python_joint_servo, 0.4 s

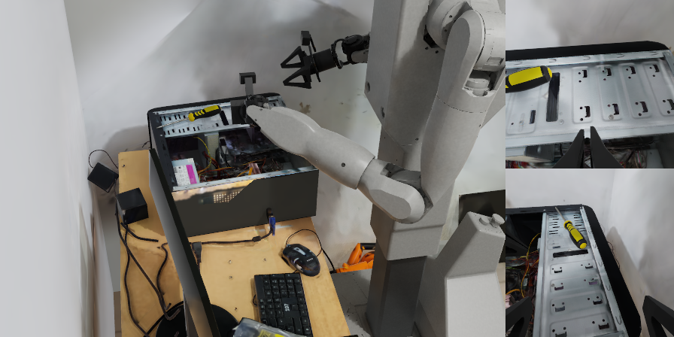R joints 56 0 -17 142 -13 -17 3, 291 -333 276, 93 -12 -35, -13 -99 1, 89. L joints 11 3 -40 -99 -22 33 61, 428 -238 222, 1 -83 -55, -100 0 -2, 5. Camera 710 1478 1378, -14 -78 -62, -98 17 0
right.servo_j([0.980, -0.003, -0.297, 2.478, -0.223, -0.302, 0.052])
right.gripper.move(0.089)
left.servo_j([0.185, 0.061, -0.693, -1.720, -0.376, 0.577, 1.070])
left.gripper.move(0.005)

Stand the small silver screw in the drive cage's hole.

left.servo_j([0.175, -0.033, -0.717, -1.642, -0.391, 0.568, 0.986])
left.gripper.move(0.003)
